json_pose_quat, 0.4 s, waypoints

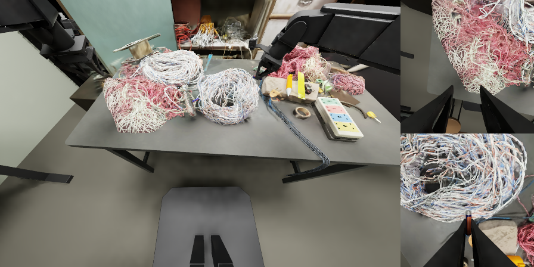R 676 -224 105, 11 24 -97, 90 -44 -1, 9. L 599 395 178, 17 2 -99, 19 -98 1, 49. Base. Camera 219 27 396, 51 1 -86, -1 -100 -1
{"right": {"position": [0.676, -0.224, 0.105], "rotation": [0.072, -0.842, -0.524, -0.109], "gripper": 0.009}, "left": {"position": [0.599, 0.395, 0.178], "rotation": [0.004, -0.992, -0.094, -0.086], "gripper": 0.049}, "base": [0.000, 0.000, 0.000]}

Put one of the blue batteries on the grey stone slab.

{"right": {"position": [0.716, -0.331, 0.105], "rotation": [0.058, -0.900, -0.413, -0.123], "gripper": 0.005}, "left": {"position": [0.600, 0.395, 0.178], "rotation": [0.004, -0.992, -0.095, -0.085], "gripper": 0.050}}
